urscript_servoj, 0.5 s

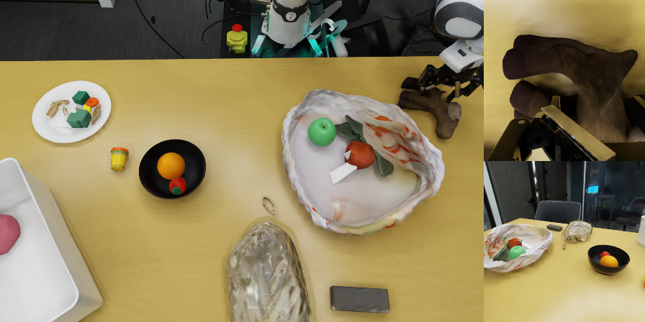R joints 6 25 44 -126 -30 138 86, 346 421 46, -1 -2 -100, 27 96 -2, 70. Camera 985 -129 818, -47 -1 -88, -3 100 0
servoj([0.0964, 0.4422, 0.7765, -2.1946, -0.5165, 2.4128, 1.4937])
rq_move(43)

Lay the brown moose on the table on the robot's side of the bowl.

servoj([0.1275, 0.4733, 0.7392, -2.1996, -0.5625, 2.4659, 1.5455])
rq_move(42)
